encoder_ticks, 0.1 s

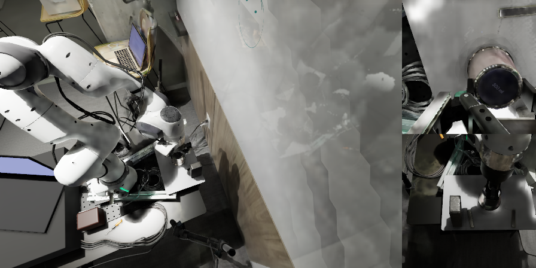R joints -48 -30 62 -170 46 143 70, 298 0 128, -4 0 -100, 98 -18 -4, 58. Camera 277 -404 1019, 17 47 -87, 94 -33 0
1501,1708,2749,114,2568,3673,2841,58

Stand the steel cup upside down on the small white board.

1483,1737,2771,113,2572,3703,2839,19
